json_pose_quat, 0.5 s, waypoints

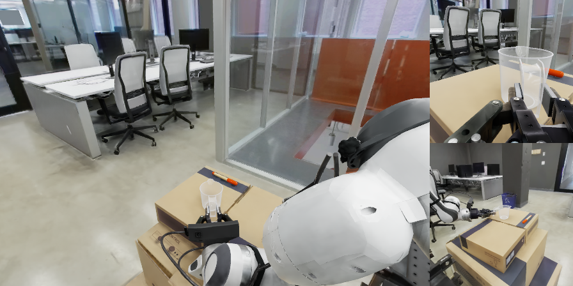R 656 105 58, 68 -73 0, -73 -68 0, 24. Camera 291 544 613, 55 -69 -47, -79 -62 -2
{"arm": {"position": [0.656, 0.105, 0.058], "rotation": [0.281, 0.649, -0.282, 0.648], "gripper": 0.024}}

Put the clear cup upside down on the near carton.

{"arm": {"position": [0.654, 0.105, 0.087], "rotation": [0.284, 0.650, -0.284, 0.646], "gripper": 0.000}}
